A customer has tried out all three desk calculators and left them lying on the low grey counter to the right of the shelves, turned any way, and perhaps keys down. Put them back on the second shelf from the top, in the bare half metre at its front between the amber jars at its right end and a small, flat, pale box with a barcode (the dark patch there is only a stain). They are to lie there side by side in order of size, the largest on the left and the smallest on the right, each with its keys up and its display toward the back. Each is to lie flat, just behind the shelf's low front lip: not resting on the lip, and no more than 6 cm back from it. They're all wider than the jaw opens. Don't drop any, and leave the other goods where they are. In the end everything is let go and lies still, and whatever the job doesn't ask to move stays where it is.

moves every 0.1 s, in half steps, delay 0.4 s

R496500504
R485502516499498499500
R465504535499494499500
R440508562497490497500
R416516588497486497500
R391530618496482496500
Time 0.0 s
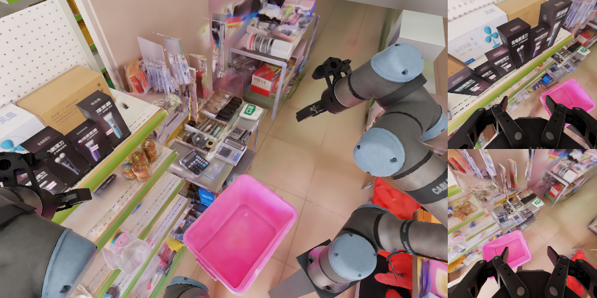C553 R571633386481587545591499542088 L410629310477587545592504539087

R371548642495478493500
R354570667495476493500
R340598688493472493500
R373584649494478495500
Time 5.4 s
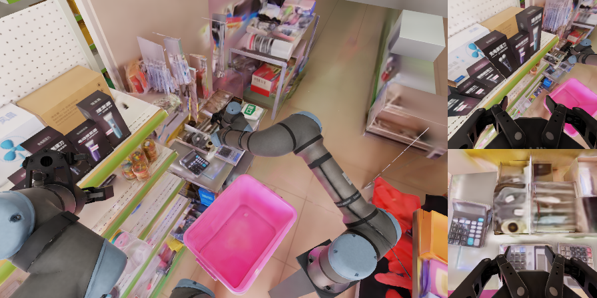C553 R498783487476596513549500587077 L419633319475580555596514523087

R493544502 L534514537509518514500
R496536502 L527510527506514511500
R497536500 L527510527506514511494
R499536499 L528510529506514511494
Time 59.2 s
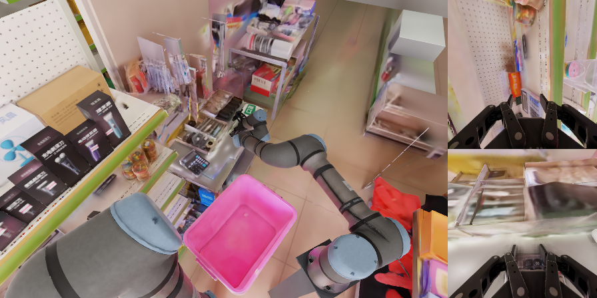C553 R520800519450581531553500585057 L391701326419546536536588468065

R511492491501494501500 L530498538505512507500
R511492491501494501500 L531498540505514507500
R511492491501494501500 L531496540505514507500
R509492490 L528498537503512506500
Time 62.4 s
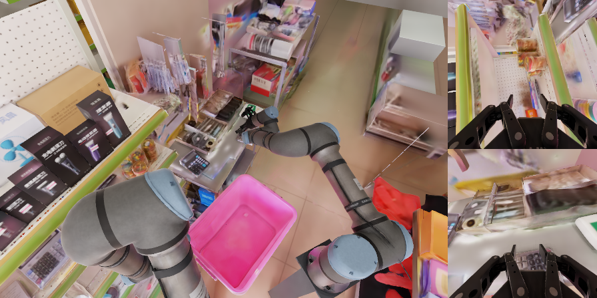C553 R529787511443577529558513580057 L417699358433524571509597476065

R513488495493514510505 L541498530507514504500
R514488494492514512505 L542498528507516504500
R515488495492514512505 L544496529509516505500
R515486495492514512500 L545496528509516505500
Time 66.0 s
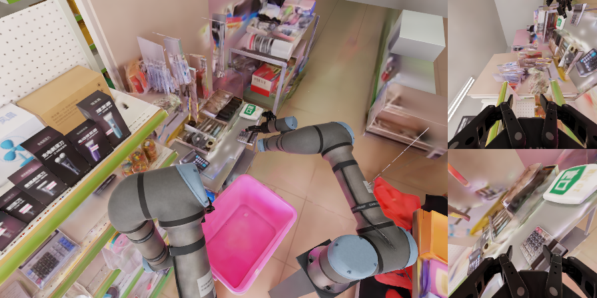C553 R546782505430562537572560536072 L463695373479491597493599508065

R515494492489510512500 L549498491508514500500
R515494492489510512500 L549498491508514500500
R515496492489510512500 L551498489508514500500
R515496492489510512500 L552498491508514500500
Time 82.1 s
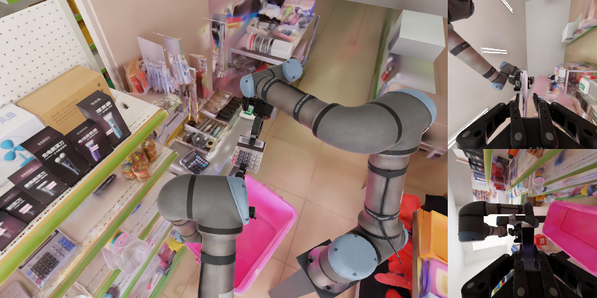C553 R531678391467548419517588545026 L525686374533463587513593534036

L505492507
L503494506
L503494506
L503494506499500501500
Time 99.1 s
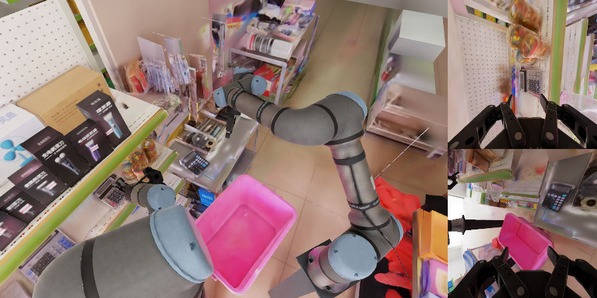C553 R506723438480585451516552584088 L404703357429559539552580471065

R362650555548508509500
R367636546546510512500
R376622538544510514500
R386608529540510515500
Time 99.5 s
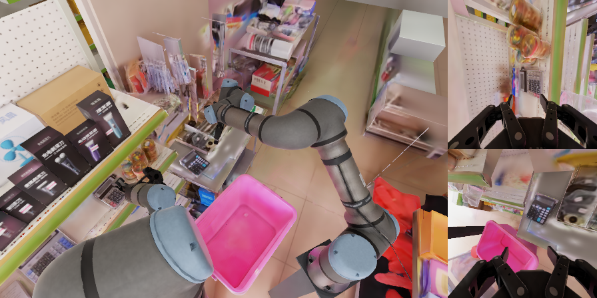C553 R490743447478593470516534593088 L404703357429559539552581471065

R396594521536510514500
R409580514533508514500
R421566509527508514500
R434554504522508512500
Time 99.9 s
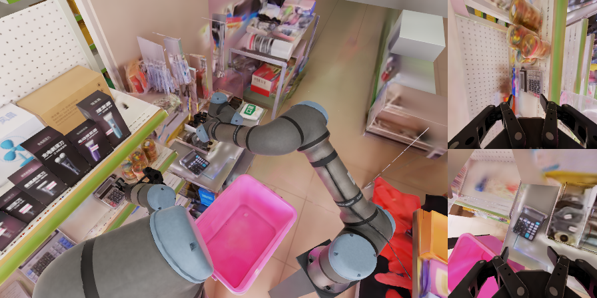C553 R475758453472596489519516597088 L404703357429559539552581471065

R449542502517506511500
R465532500512504508500
R477522498507502504500
R489516498
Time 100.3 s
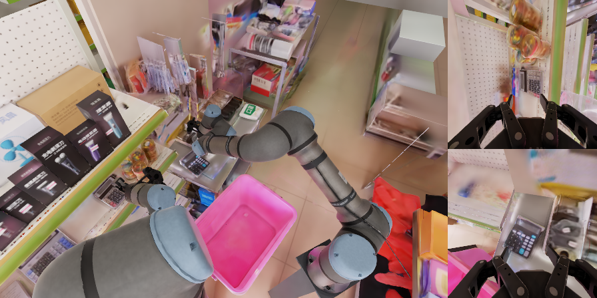C553 R464767455466594503521504598088 L404703357429559539552581471065

R494510497
R497508497
R500506497
R500506497
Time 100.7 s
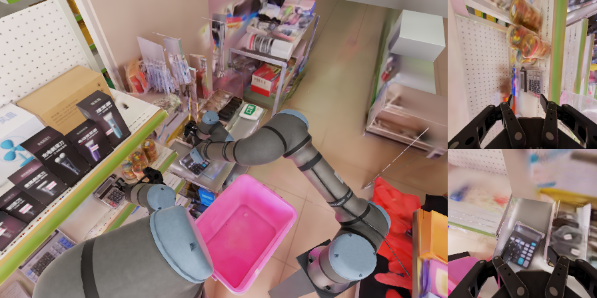C553 R459770455464593508523500597088 L404703357429559539552581471065

R501504499
hold
hold
hold
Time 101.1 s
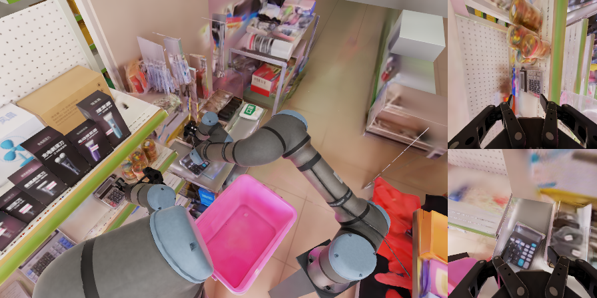C553 R459771455464593509523500597088 L404703357429559539552581471065

hold
hold
R489504500500496500500 L504496498
R479510499500494500500 L508494497
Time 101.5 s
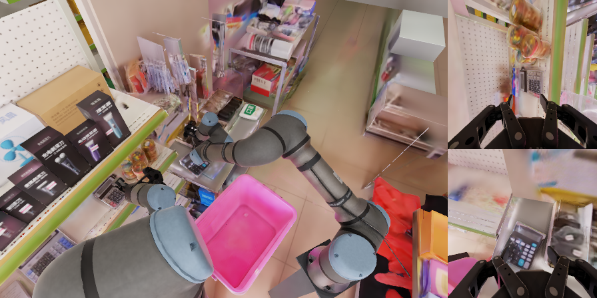C553 R459771455464593509523500597088 L404703357429559539552581471065

R467516500500490500500 L511490494
R459518500500486500500 L515488492500502500500
R455520499500486500500 L517488491
R455520499501484501500 L517488491
R453522498501484501500 L517488491500504500500
R453522498501484501500 L517488491
R453522498500484500500 L518488492
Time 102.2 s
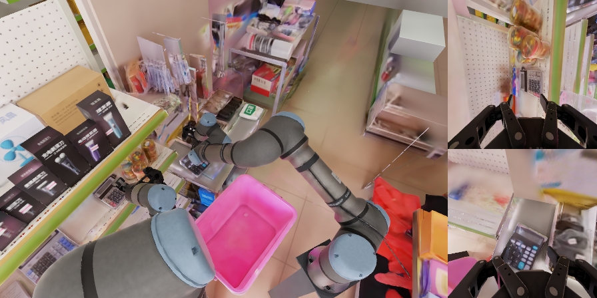C553 R456773455464593507519500598088 L405701356429559539552581472065

R453522498500484500500 L519486491
R455522499500484500500 L519486491499504501500
R455522499500484500500 L519486491
R455524499499484501500 L518486489
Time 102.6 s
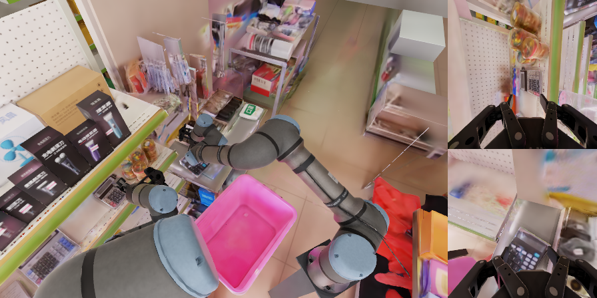C553 R451776454463593505513500599088 L407700355430559540552581471065

R453524498499484501500 L518486489
R453524498499484501500 L518486489
R456522498500486500500 L518486489500502500500
R463528499500488500500 L519486491
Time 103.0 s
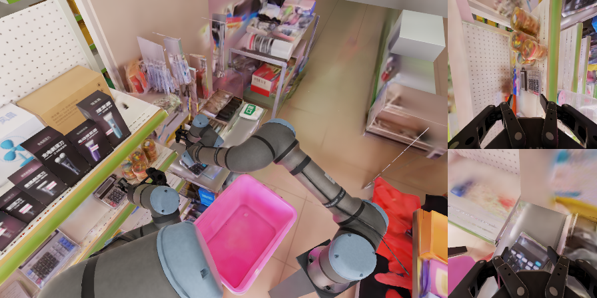C553 R445779454463593502506500600088 L409698354430559541551581470065

R472534498501490501500 L521486489500504500500
R479538499501492501500 L521484489
R483542498501492501500 L522484488
R484544499500492500500 L522484488
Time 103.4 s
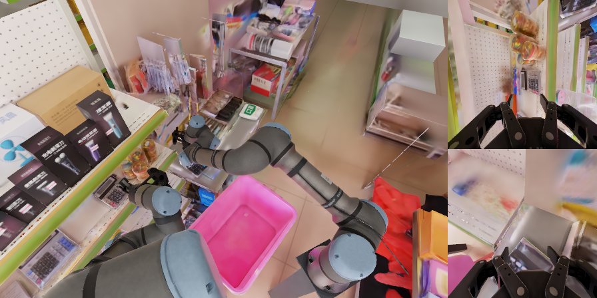C553 R440782454463593500500500600088 L411696353430559541550581470065

R487540499500494500500 L519486491500504500500
R493540499 L518486489
R500542500 L518486489
R506542500 L519486491
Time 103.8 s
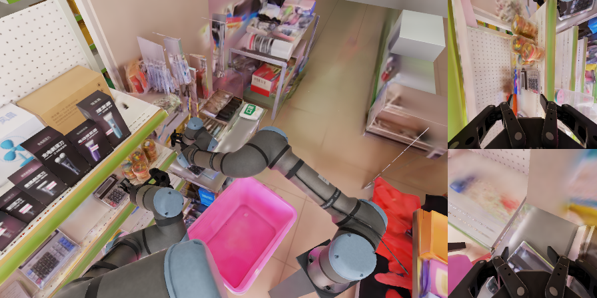C553 R438787454463593499497500600088 L413694352431559542550581469065

R508544500 L519486491500504500500
R510538501 L517488491
R518528498 L518488489
R527516495 L519488491
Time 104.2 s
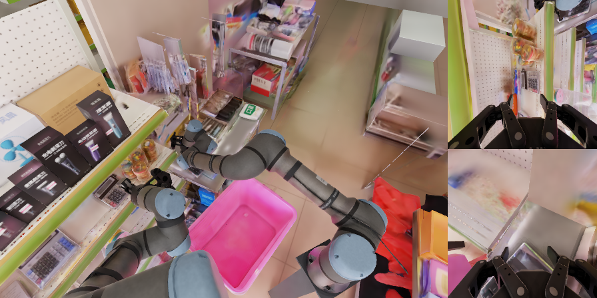C553 R438792454463593498495500600088 L415693351431559543550581469065

R535510489 L519486491499504499500
R540504486 L521484489
R534494490 L517488491
R533494487501498501500 L517488491500504500500
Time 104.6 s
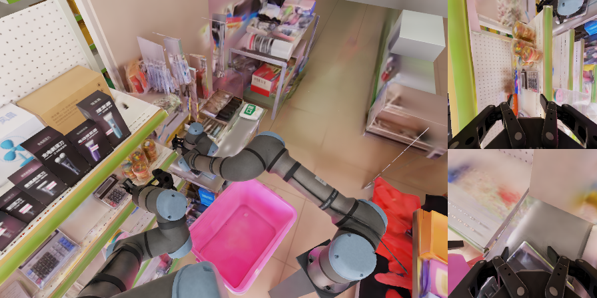C553 R439797453463593498495500600088 L417691350432558544549581469065

R535494483 L517486491
R535494480501496501500 L518486492
R537492477 L519484491499504501500
R539494476500496500500 L519484491
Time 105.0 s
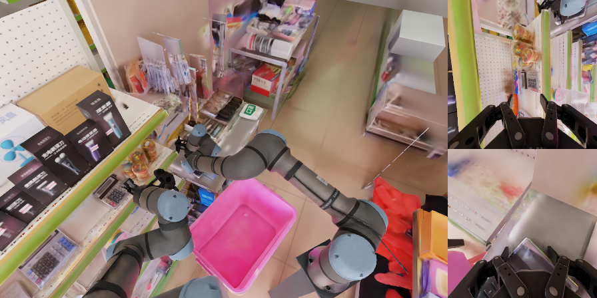C553 R444798452463593498495500600088 L419689349432559544549581468065

R537492477 L517484491499504501500
R537492477500496500500 L518482489500504500505
R537494477 L518482489500506500505
R539494476500496503500 L519480491500506500505
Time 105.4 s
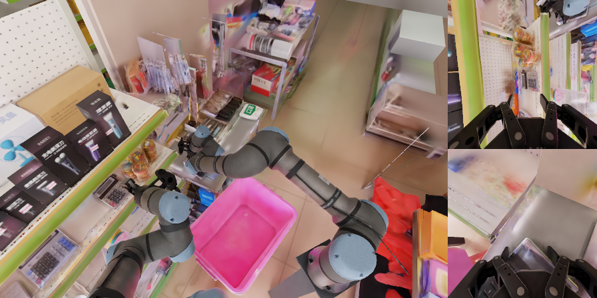C553 R448798449463593498493500600088 L421687348433559545549581467065

R539494476 L519480491500506500505
R540494474500496503500 L519480491
R539494476 L519480491500506500500
R537494477 L518480492
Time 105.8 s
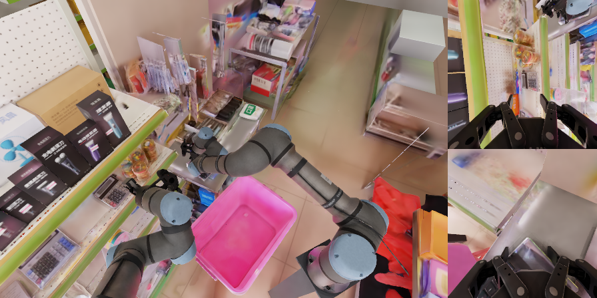C553 R454798445463593497492500600088 L423685347434558547548581467069

R539494479500496500500 L518480492
R540494477 L517480494499506501500
R542494479 L517480494
R542494479500496500500 L517480494499506501500
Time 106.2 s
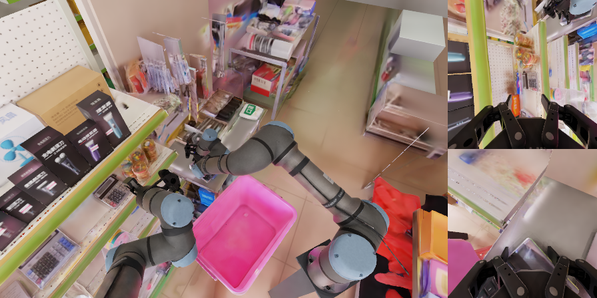C553 R458798443463593496491500600088 L425682346434558548547581466070

R537494480 L515482492
R539492490 L515480492500506500500
R541494500 L515480492500506500500
R543494507501498501500 L515480492500506500500
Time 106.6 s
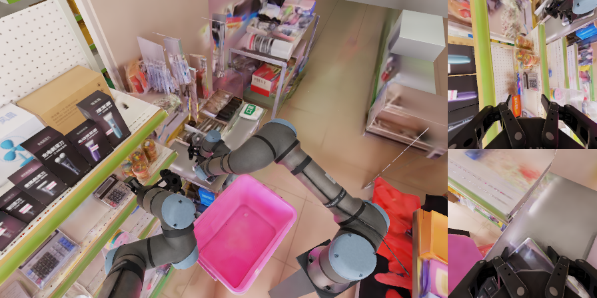C553 R463798440463593495489501599088 L427680345435558549546581465070

R544494514 L517478494500506500500
R545494517 L515478495500506500500
R539494517 L514480494
R538494521 L513480495500506500500
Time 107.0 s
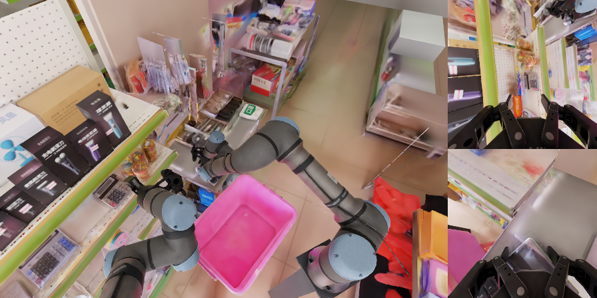C553 R468798438463593495488501599088 L428677344436558551545582464070

R536494525 L513478495500506500500
R535494530500498500500 L514478497500506500500
R535494533 L514476497500506500500
R537494534 L513476498500506500500
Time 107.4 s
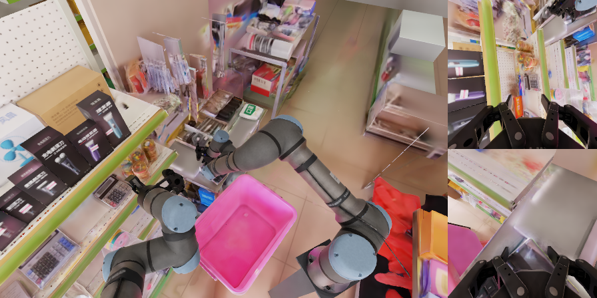C553 R473798440463593495488500599088 L430675343437558552545582463070

R533494536 L511478497500506500500
R534494534 L511478497500508500505
R534496534 L511478497500508503505
R537496534 L511476497500508503505
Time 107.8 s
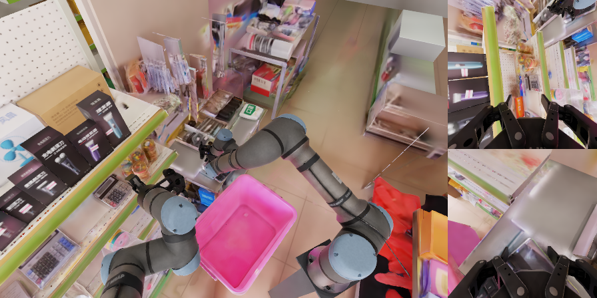C553 R478798443463593495487501599088 L431672343438558553544582462070

R537498534 L510476495500506503505
R537498534 L511476497500506500500
R535498533 L510476498500506500500
R535498533 L510476498500506500500
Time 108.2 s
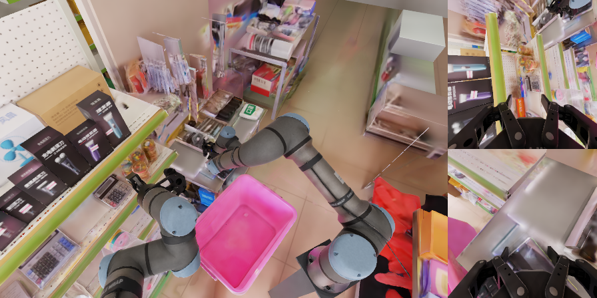C553 R482797447463593495487500599088 L433669343440557555542582461073

R535498533 L510474498500508500500
R537500534501498501500 L508474497500508500500
R537500534 L508472497501508501500
R537500534 L508472497501508501500
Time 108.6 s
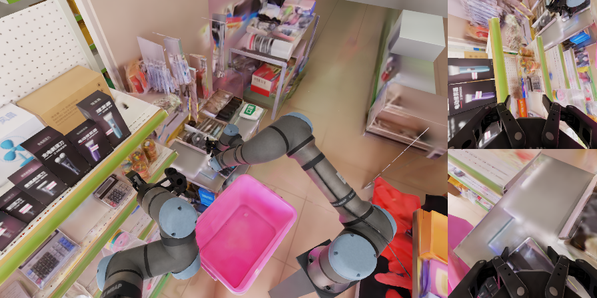C553 R486797450463593495487500599088 L434667342441557557541582460075

R535500533 L508472497501508501500
R535498533 L510474498500506500500
R535498533 L508474500500506500500
R537498534 L508474500500506500500
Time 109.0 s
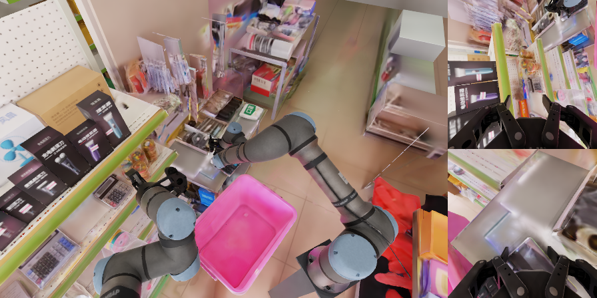C553 R491797454463593495486500599088 L435664342443557559539582459075

R537498534 L507474498500508500500
R538498535 L507474498501508501500
R535498533 L507476498501508501500
R525488526 L506480497
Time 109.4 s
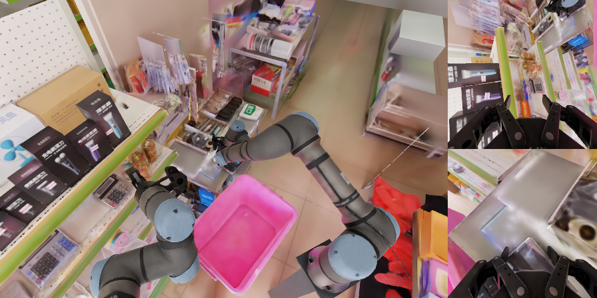C553 R495797458463593495486500599088 L436660342444557561538582458075

R515476516 L504486498
R505466510 L503490500
R499458507 L503492500
R496454504 L501494499
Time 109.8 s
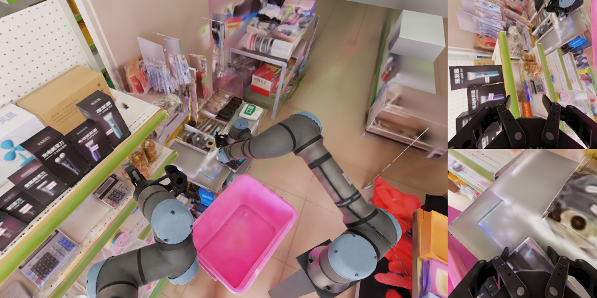C553 R499797462463593495486500599088 L437657342446556563537583458075

R494458503 L501496499
R494460503 L501496499
R493462502
R494466500
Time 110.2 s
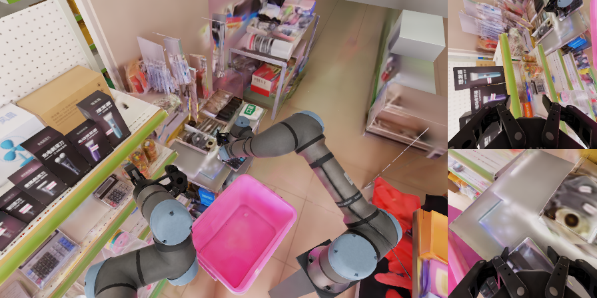C553 R500794462463593495486500599088 L437656342446556563536583457075

R494468500499502501500 L501498501
R494472500
R494474500 L501498501
R494478500
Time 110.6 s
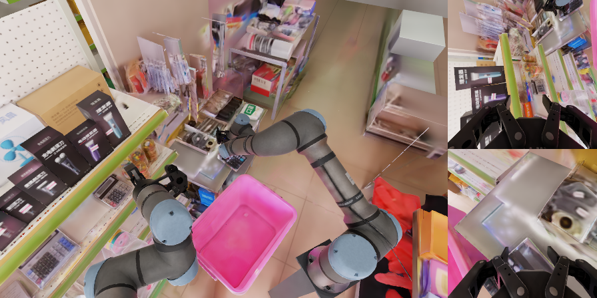C553 R500790463463593495486500599088 L437656342446556563536583457075

R499480501499504501500 L500498500500502500500
R500482500 L500498500
R501482501497508503500 L501496499
R504484501497508503500 L501496499
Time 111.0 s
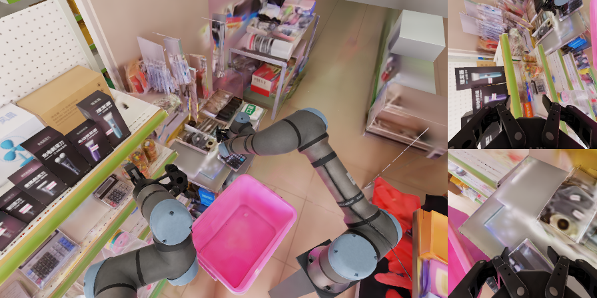C553 R500787462463593494487501599088 L437655342447556564536583457075

R504484501497510503500
R506484503497508503500 L500496500
R503486503497508503500
R503486503497508503500 L500496500500502500500
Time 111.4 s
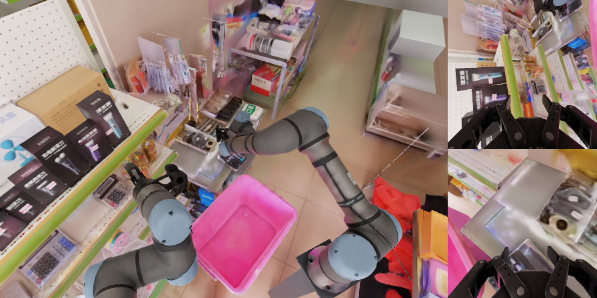C553 R500786462462592494489502599088 L438655342447556564536583457075

R503486503497508503500
R503486503497508503500 L500496500
R503486503499506504500
R503486503499506504500
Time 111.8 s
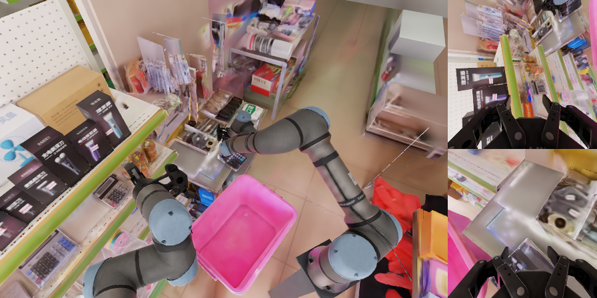C553 R500785462461592494492503600088 L438655342447556564535583457075

R503486503499506504500 L500498500
R504486501497506503500 L501498499
R506486503499508501500 L501498499
R503488503499506501500 L501498499
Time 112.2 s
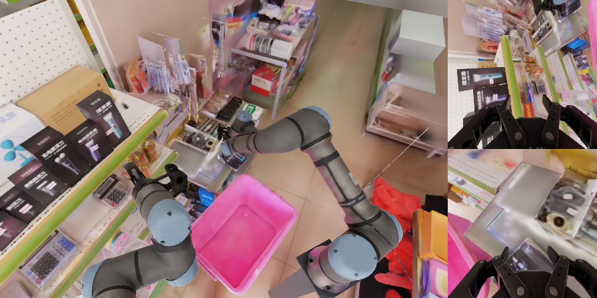C553 R501784462460591494495504600088 L438654342448556564535583457075

R503490503
R502492504
R500492503
R500492503
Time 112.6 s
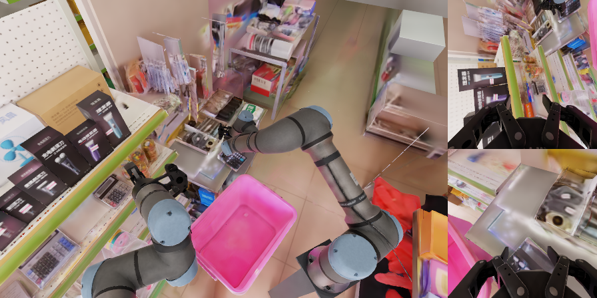C553 R501783462459591494498505600088 L438654342448556564535583457075

R500494503
R499496501
hold
hold
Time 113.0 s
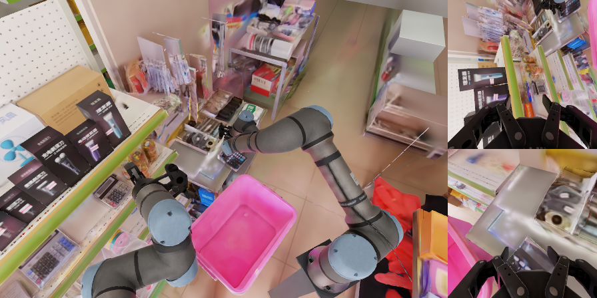C553 R502783462459591495499505600088 L438654341448556564535583457075

hold
hold
R511500500493512505500 L499492501500504500500
R523498499489526509500 L499486501
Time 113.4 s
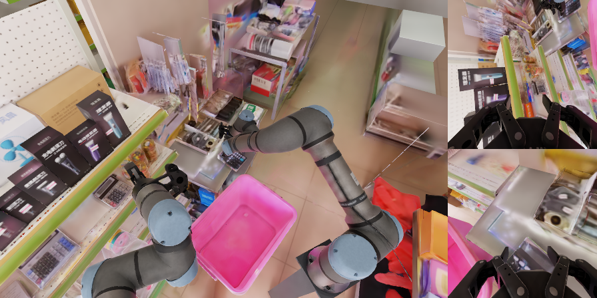C553 R502782462458591495499505600088 L438654341448556564535583457075

R524498498489526509500 L499486501
R532496497483534512500 L500482500499506501505
R535496497481540512500 L503480500499506501505
R532496497483534512500 L504482498500506500505
R535496497481538512500 L504480498500506500505
R538496497479540514500 L506478497500506500500
R532496497482534511500 L504482498
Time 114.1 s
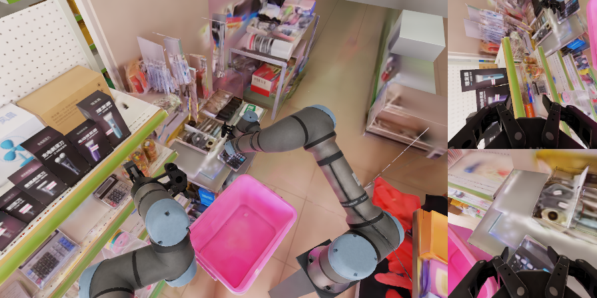C553 R505782462454589495511511599088 L438652342449556566534583456075

R535496497479538514500 L504480498500506500500
R538496497478540515500 L504480498
R532498497481534512500 L504482498
R537498499479536514500 L504482498501504501500
